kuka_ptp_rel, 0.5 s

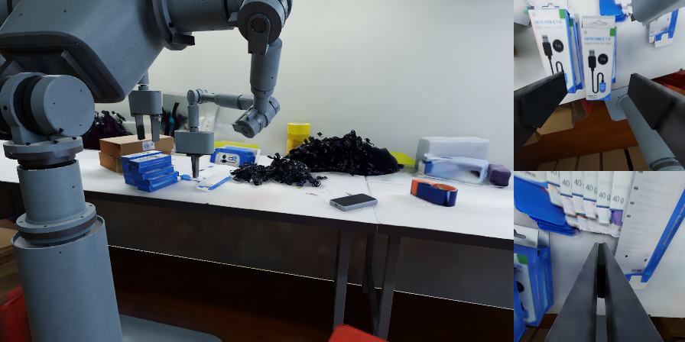R joints -4 104 -156 64 -149 93 63, 438 17 41, 0 1 -100, 2 -100 -1, 0. L joints -12 82 -29 -112 -62 120 -67, 362 169 196, 1 0 -100, -33 -94 0, 80. Camera -647 -542 382, 93 26 -26, 27 -96 0

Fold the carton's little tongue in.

R: PTP_REL {A1 -2.73, A2 -0.24, A3 0.12, A4 1.19, A5 -2.41, A6 -0.25, A7 0.20}
L: GRIP(80.4)
